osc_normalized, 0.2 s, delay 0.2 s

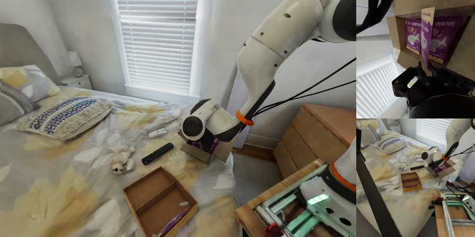R 508 268 120, 56 -44 -70, -38 61 -70, 27. Camera 26 615 624, 74 -36 -56, -42 -91 4

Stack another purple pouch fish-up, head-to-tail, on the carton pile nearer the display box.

[-0.032, 0.044, 0.077, -0.003, -0.001, -0.002, 0.38]
